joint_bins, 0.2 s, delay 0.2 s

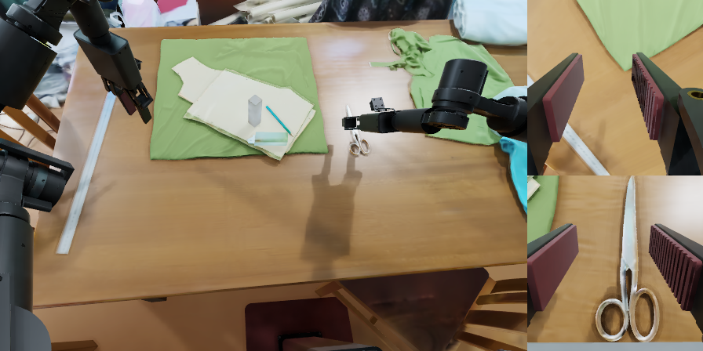R joints -35 67 43 -98 28 89 70, 568 -107 60, 59 6 -81, 9 -100 -1, 55. L joints 27 53 -66 -70 -61 113 -3, 559 459 142, 1 1 -100, -56 -83 -2, 38. Camera 74 215 755, 44 -7 -90, -7 -100 4

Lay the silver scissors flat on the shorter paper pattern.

128 128 127 128 128 128 128 165 128 128 128 128 128 128 128 119
